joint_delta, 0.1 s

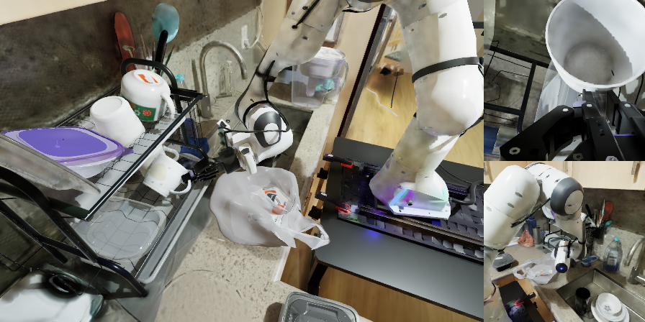R joints -23 38 31 -130 140 126 63, 610 233 263, 73 65 -19, 12 -40 -91, 17. Camera 291 636 797, 25 -68 -69, -94 -34 0

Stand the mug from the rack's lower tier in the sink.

R496463509488507520505483
